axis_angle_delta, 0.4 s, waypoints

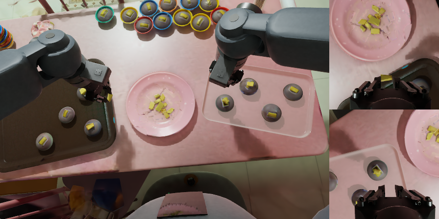R 423 -145 103, 0 0 -100, 52 85 0, 22. L 421 224 104, -2 -5 -100, -92 38 0, 25. Camera 147 -23 876, 26 8 -96, -8 -99 -11

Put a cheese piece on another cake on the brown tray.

right position: -3.2 13.3 -2.7; rotation: -0.02 0.00 -1.00 12.9; gripper: 2.2
left position: -1.4 13.6 -1.3; rotation: 0.86 -0.48 0.18 1.7; gripper: 2.2
